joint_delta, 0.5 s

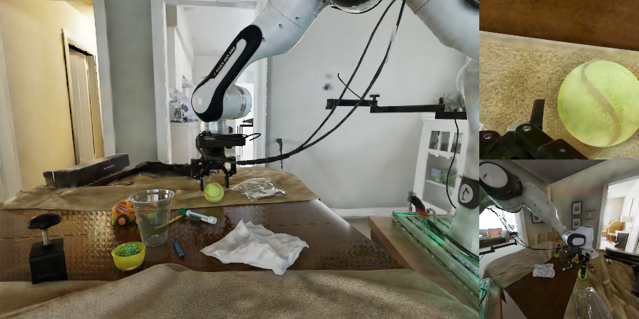R joints -5 42 -19 -98 16 136 31, 616 -254 49, -2 -1 -100, 88 47 -2, 79. Camera 405 545 282, 16 -97 -17, -99 -16 0

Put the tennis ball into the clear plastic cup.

R485497516500499502494501
